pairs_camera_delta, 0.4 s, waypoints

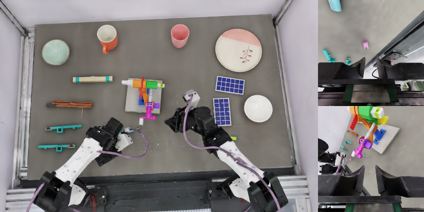R 46 51 1332, -72 -37 59, 70 -32 64, 34. L -239 210 1368, -4 36 93, 52 81 -28, 37. Camera 1441, 0 -26 -97

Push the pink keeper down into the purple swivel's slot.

R: position x=+2 y=+9 z=+8 rotation rx=+0.0 ry=-0.8 rz=-2.1 grip=+1 | L: position x=+13 y=-21 z=+19 rotation rx=+6.7 ry=+2.5 rz=-0.7 grip=+1
